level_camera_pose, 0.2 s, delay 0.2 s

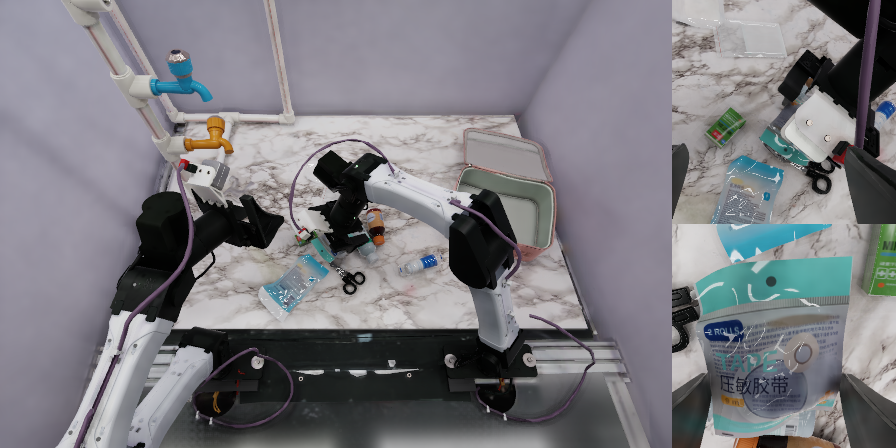R 11 764 386, -36 91 -21, -50 0 87, 74. L -148 578 345, 53 29 80, 83 -37 -42, 89. Camera 852, 0 87 49, 100 0 0
R503691346464591479450500587074 L463644336553529580583463458089

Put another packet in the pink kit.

R529684351458591499500501600047
